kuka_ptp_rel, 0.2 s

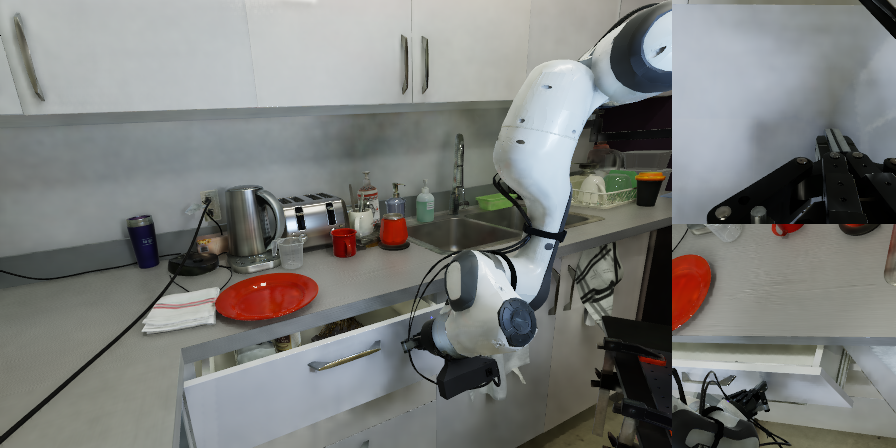R joints 8 36 6 -126 -118 133 159, 594 41 -98, 65 -47 -59, 59 81 0, 0. Camera 368 707 383, 51 -83 -24, -86 -51 -7

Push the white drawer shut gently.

PTP_REL {A1 -1.46, A2 1.48, A3 -0.38, A4 2.97, A5 -0.87, A6 1.03, A7 -1.01}
GRIP(0.8)
